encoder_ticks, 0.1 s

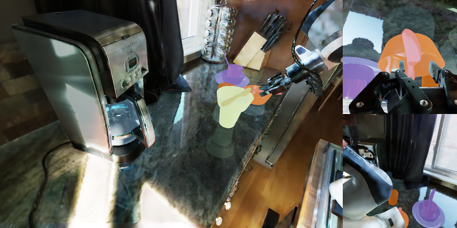R joints 3 -11 -44 -157 76 150 -131, 380 -223 56, 63 22 -75, -34 94 -1, 43. Camera 256 535 420, 52 -60 -61, -75 -66 1
2077,1925,1544,265,2912,3750,557,43

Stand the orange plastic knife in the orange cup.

2079,1942,1538,280,2908,3729,560,3
